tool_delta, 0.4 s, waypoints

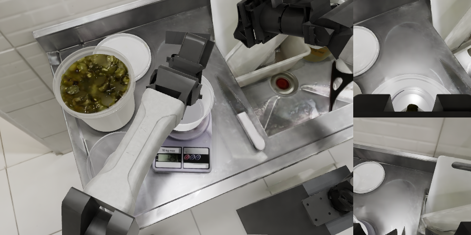R 164 544 450, -48 59 64, 80 0 60, 46. L 18 634 335, 5 79 61, 100 1 -9, 17. Camera 764, 0 92 38, 100 0 0

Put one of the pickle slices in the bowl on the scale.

R500500500500499500499 L478498536502496498499
